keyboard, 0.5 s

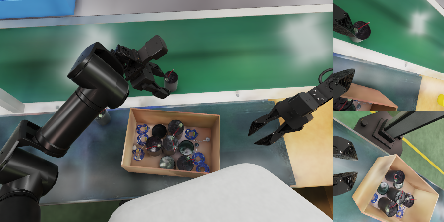R 271 666 181, -53 80 -29, -48 0 88, 23. L -1 689 382, 56 80 20, 33 1 -94, 65. Camera 861, 0 93 38, 100 0 0

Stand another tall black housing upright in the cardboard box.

R> x1 L> d14 f13 w53 i1 q10 l3 x1
